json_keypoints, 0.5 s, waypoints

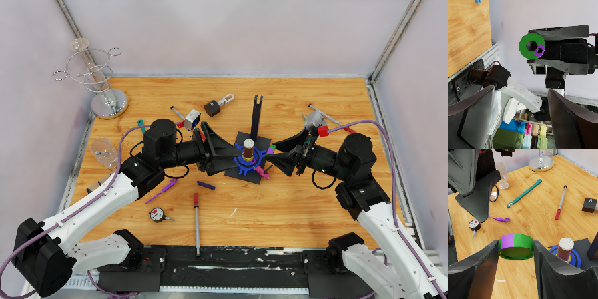R 221 -99 293, 43 90 -3, 89 -43 -13, 38. L 205 3 292, 34 -92 -21, 4 -21 98, 55. Camera -163 7 962, 50 3 -86, 2 -100 -2
{"right": {"points": [169.2, -206.8, 297.4, 195.7, -86.3, 297.2, 247.0, -111.3, 289.6]}, "left": {"points": [164.8, 113.3, 317.6, 206.7, -4.7, 328.9, 203.6, 11.1, 255.4]}}

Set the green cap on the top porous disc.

{"right": {"points": [169.5, -203.8, 314.0, 211.2, -90.9, 317.5, 229.2, -99.3, 315.8]}, "left": {"points": [173.5, 68.8, 335.9, 212.8, -49.4, 354.0, 211.9, -36.7, 279.0]}}
